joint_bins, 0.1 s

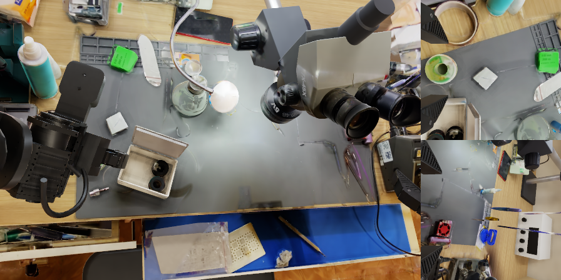R joints 93 -32 -47 -153 -49 9 4, 262 -341 177, 78 22 -59, 26 -97 -1, 100. L joints -45 81 -65 -130 116 47 48, 323 244 69, 24 -9 -97, -35 -94 0, 76. Camera 155 207 719, 26 -27 -93, -7 -96 26

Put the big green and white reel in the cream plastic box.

128 128 128 128 128 128 128 237 130 126 127 130 123 126 126 154
